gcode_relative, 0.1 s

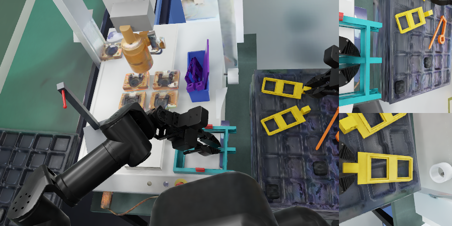R 492 -435 -18, 36 53 -77, 85 -52 4, 16. L 378 -79 38, -23 -60 -77, -93 37 -1, 11. Camera -1 -9 967, 50 3 -86, -25 -95 -18

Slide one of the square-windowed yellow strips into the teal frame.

T1 G91 G1 X0.0 Y0.0 Z0.0 A-0.2 B0.0 C0.0 S0.0
T2 G91 G1 X-0.1 Y-0.4 Z0.0 A0.0 B0.0 C0.0 S0.0
